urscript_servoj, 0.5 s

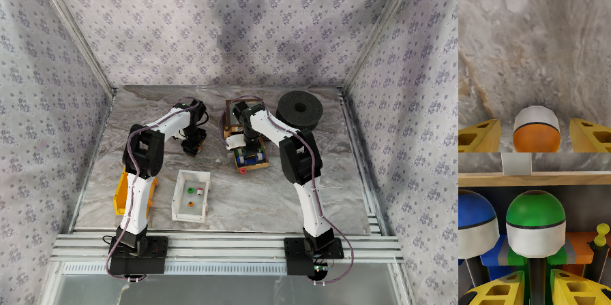R joints 29 131 105 -64 0 -73, 385 -93 37, 1 0 -100, 98 20 1, 18. L joints -23 132 102 -60 6 -88, 402 129 14, -4 -8 -100, 92 -39 0, 48. Camera -138 -15 952, 49 1 -87, 1 -100 0
servoj([0.5028, 2.2793, 1.8302, -1.1131, 0.0001, -1.2763]) # right
rq_move(206) # right
servoj([-0.4057, 2.3029, 1.7780, -1.0417, 0.1008, -1.5346]) # left
rq_move(124) # left

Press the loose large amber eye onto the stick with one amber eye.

servoj([0.5044, 2.2608, 1.8576, -1.1603, 0.0036, -1.2777]) # right
rq_move(207) # right
servoj([-0.4061, 2.3029, 1.7780, -1.0378, 0.1008, -1.5311]) # left
rq_move(197) # left
